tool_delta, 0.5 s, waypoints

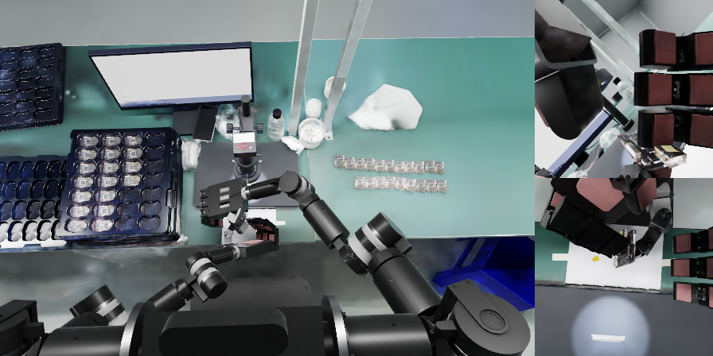R -108 1346 325, -26 54 -80, -48 65 59, 72, tips -30 89 163, -14 164 189, -20 188 165, -17 207 137. L -49 1398 370, -23 74 63, -91 6 -41, 0, tips -14 -101 156, -23 -89 112, -30 -107 89, -29 -126 65. Camera 1466, 1 94 34, 100 -1 0

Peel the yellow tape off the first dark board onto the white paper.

R492512511500500500499t500500500i499499500m500500500r499499500 L500500500t500500500i500500500m500500500r500500500
